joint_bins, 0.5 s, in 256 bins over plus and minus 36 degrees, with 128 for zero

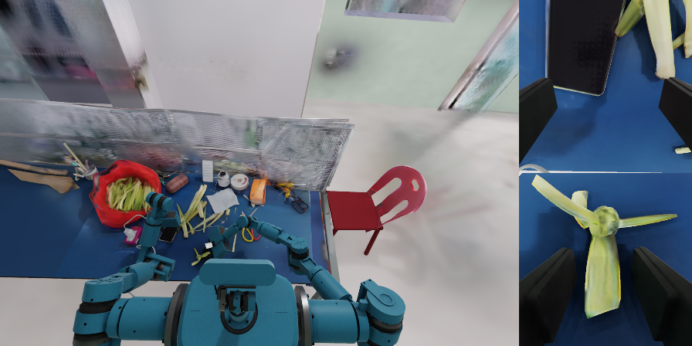R joints 151 -115 -9 24 -56 53 -84, 362 218 22, -26 65 -71, 93 38 1, 37. L joints -117 -88 106 -108 -12 133 -24, 463 419 88, 0 0 -100, 3 -100 0, 72. Camera -112 -31 1235, 65 -2 -76, 1 -100 3

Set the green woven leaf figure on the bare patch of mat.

129 129 128 131 128 127 130 63 128 128 128 128 128 128 128 255
